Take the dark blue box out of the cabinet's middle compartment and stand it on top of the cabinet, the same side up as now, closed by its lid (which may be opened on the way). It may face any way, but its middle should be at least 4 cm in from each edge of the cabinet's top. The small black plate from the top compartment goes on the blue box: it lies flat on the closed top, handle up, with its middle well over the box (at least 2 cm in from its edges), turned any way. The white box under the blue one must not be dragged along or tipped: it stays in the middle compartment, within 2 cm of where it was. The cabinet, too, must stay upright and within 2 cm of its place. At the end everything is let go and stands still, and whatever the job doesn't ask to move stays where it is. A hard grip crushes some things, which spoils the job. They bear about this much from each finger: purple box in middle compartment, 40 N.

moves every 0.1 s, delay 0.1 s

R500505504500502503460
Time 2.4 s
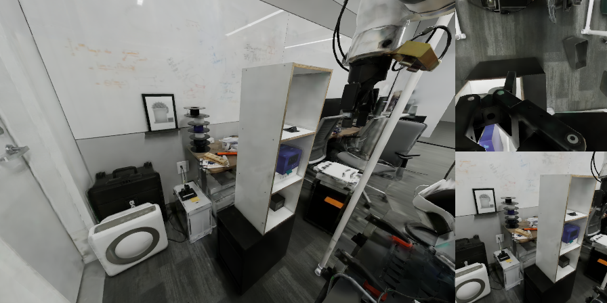C524 R586526350501599485414493449088e645431260

R500511508500505506460
R500524519500511515460
R501536528499516523463
R502546536499520529474
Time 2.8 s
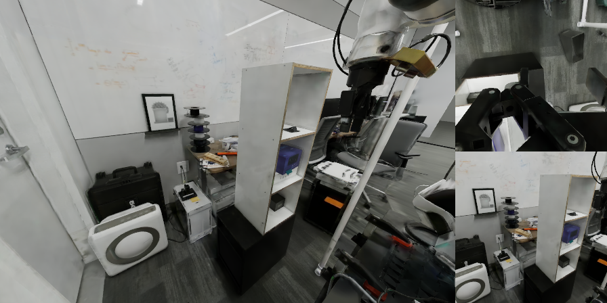C524 R585531354489598486412484456054e646430262

R504551539499522531484
R505553541499523531494
R505553542500523530500
R505553545501524529500
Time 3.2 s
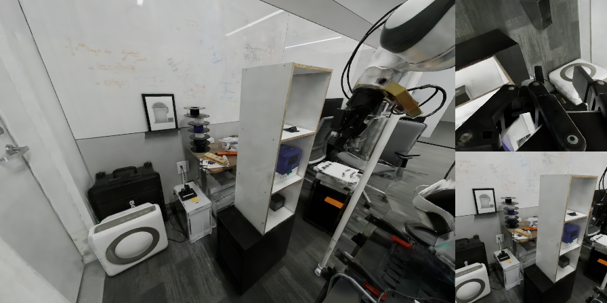C524 R586546366454589492414454477038e645429273

R507553547501525527500
R511555551503526524500
R516556555504527522500
R521556562505529519500
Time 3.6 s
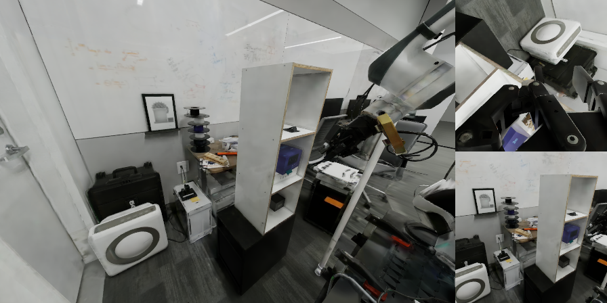C524 R588561378427568512432427502038e637429295

R523556567506529519500
R528557570507530517500
R531559570507531515500
R533559566507530514500
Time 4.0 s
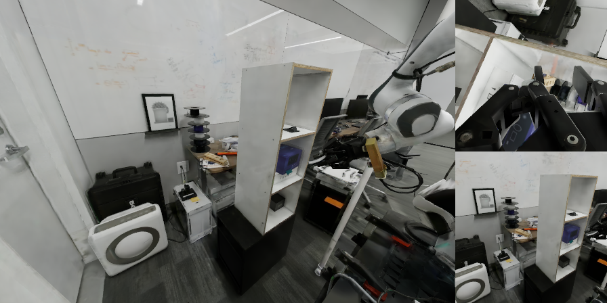C524 R593573393423552537450415516038e624435315

R531557562506529513500
R526551554506525512500
R522545548505522512500
R517536540504518510500
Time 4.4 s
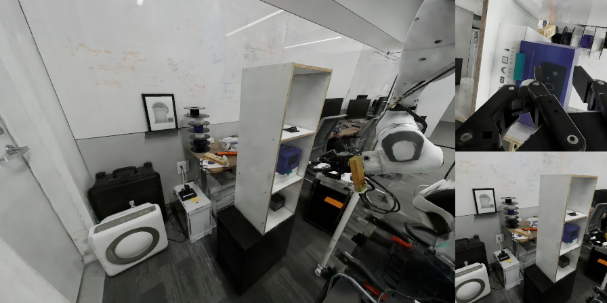C524 R602589409433538563470408524038e613451337

R515528534504515509500
R510519527503511507500
R507511521503508506500
R505505516502505504500
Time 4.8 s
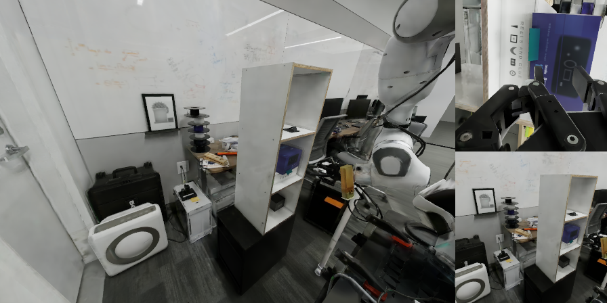C524 R605595414437534570477406524038e612459344

R503501512501503503500
R502498509501503503500
R501497508501502503500
R501497507501502503500
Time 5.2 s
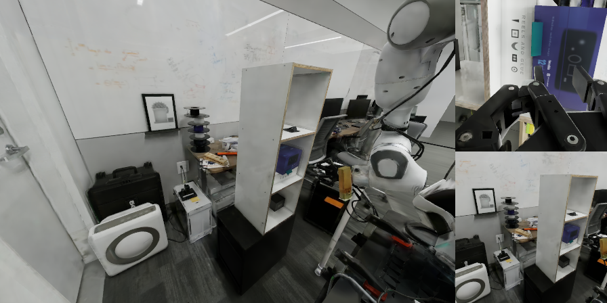C524 R606596416438533571478406524038e612461346

R501498507501502502500
R501498506
R501500503
R500500501
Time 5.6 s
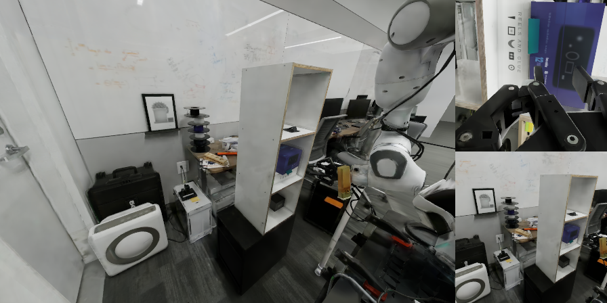C524 R606595417439531573480405524038e612462346

hold
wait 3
R496503503501500501500
R492507507502500502500
R484516514505500504500
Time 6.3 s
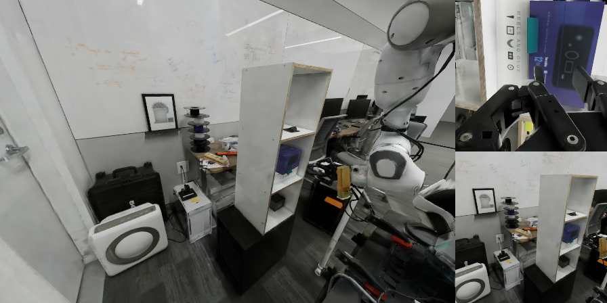C524 R604596419439529573482404523038e612464348

R477525519507500506500
R481524516506500504500
R481528517507500504500
R482527518507500503500
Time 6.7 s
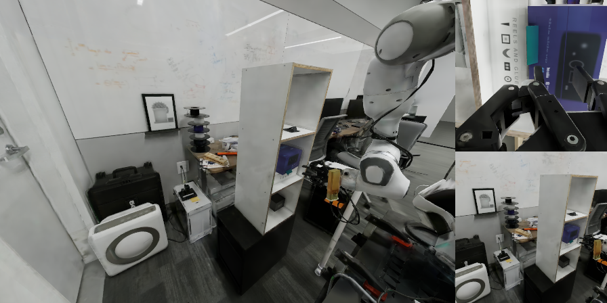C524 R598601423438521575489402518038e611472352

R483522519508500503500e509534518
R484519519508499503500e513530516
R487513518507499503500
R490508518507500502500
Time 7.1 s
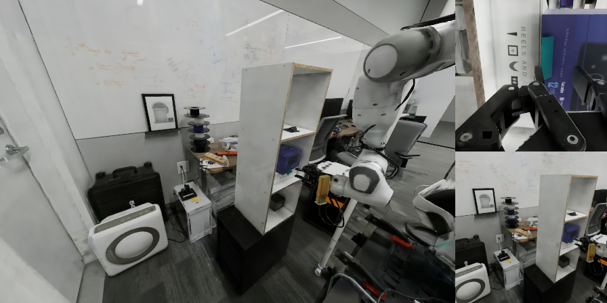C524 R593606428437514576493401512038e612480356

R490505517507500502500
R488504516507500501500e513515508
R489503512506499501500e514512507
R492503510505500501500
